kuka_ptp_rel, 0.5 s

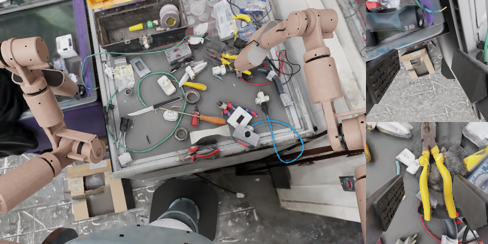R joints -20 86 54 -34 48 82 -47, 646 -161 92, 19 29 -94, 89 -46 4, 57. L joints -130 -107 85 -103 27 137 14, 443 420 105, 6 3 -100, -1 -100 -3, 62. Camera 187 -58 949, 23 7 -97, 12 -99 -5

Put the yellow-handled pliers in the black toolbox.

R: PTP_REL {A1 -1.41, A2 0.95, A3 0.07, A4 2.88, A5 -0.20, A6 -3.07, A7 -2.11}
R: GRIP(29.9)
L: PTP_REL {A1 1.16, A2 0.10, A3 1.48, A4 -2.48, A5 -6.08, A6 -0.56, A7 8.57}
L: GRIP(50.3)
